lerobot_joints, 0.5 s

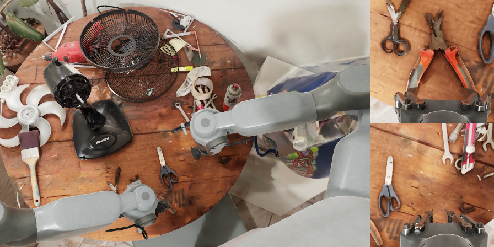R joints 19 42 -76 115 157 -17 72, 347 -143 99, 1 0 -100, 1 -100 0, 26. L joints 158 58 -79 -116 -154 -5 -56, 251 96 18, 0 1 -100, 3 -100 -1, 88. Camera 135 22 1075, 34 -15 -93, -41 -91 0
{"right_j1.pos": 19.0, "right_j2.pos": 41.5, "right_j3.pos": -75.8, "right_j4.pos": 114.6, "right_j5.pos": 157.4, "right_j6.pos": -16.9, "right_j7.pos": 71.6, "right_grip.pos": 29, "left_j1.pos": 158.1, "left_j2.pos": 58.3, "left_j3.pos": -78.8, "left_j4.pos": -115.5, "left_j5.pos": -154.3, "left_j6.pos": -4.9, "left_j7.pos": -56.4, "left_grip.pos": 99}

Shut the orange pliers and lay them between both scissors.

{"right_j1.pos": 19.0, "right_j2.pos": 41.5, "right_j3.pos": -75.8, "right_j4.pos": 114.6, "right_j5.pos": 157.4, "right_j6.pos": -16.9, "right_j7.pos": 71.6, "right_grip.pos": 28, "left_j1.pos": 155.2, "left_j2.pos": 56.3, "left_j3.pos": -82.8, "left_j4.pos": -111.6, "left_j5.pos": -158.7, "left_j6.pos": 1.2, "left_j7.pos": -57.4, "left_grip.pos": 100}
